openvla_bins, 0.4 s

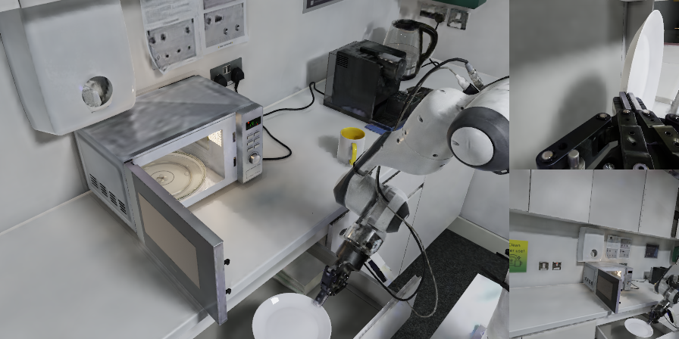R 161 329 1154, -60 79 -15, -42 -46 -78, 3. Camera 879, 0 -81 -58

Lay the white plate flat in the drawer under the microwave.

94 186 129 128 126 127 0
